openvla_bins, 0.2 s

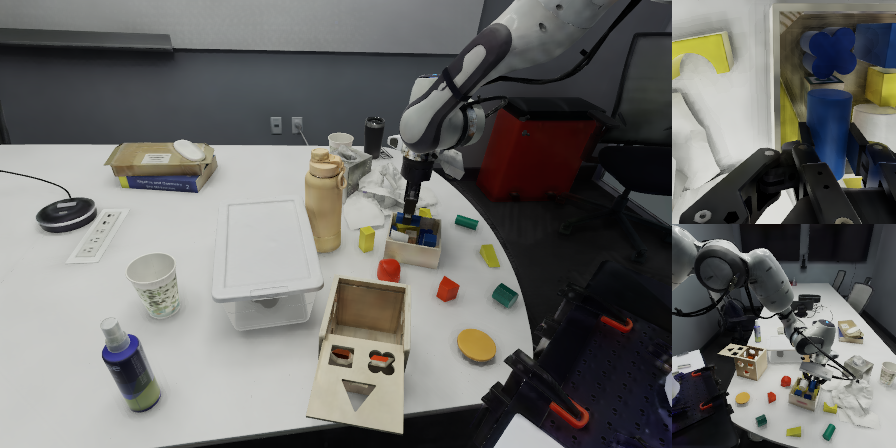R 185 -17 959, -6 86 51, -23 49 -84, 29. Camera 611, 4 -81 -58

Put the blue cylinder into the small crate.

129 132 129 128 128 128 0
